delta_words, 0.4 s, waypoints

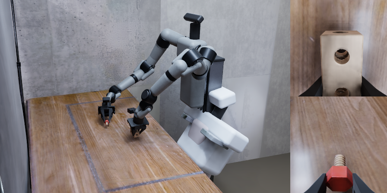R -225 789 1743, 9 45 -89, -99 -1 -11, 23. L -49 791 1585, -15 94 29, 91 1 42, 30. Camera 824, 0 34 94, 100 0 0

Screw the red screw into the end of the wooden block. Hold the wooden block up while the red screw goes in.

R right 19 up 49 away 12 tipaway 6 ccw 6 tipleft 13 close 23 L left 4 up 15 away 22 tipaway 10 cw 1 tipleft 5 close 30
